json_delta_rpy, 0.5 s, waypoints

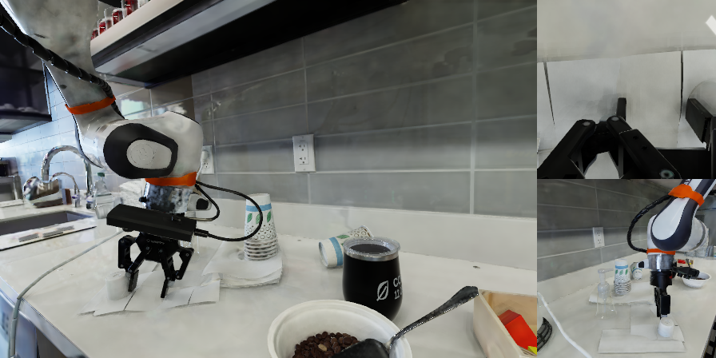R 304 218 18, -22 19 -96, -72 64 29, 55. Camera 130 -317 268, 70 71 -9, 71 -71 -6

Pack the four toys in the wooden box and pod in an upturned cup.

{"arm": {"position": {"x": -6.7, "y": 2.2, "z": -5.4}, "rotation": {"roll": -1.4, "pitch": -2.2, "yaw": 0.3}, "grip": 0.76}}
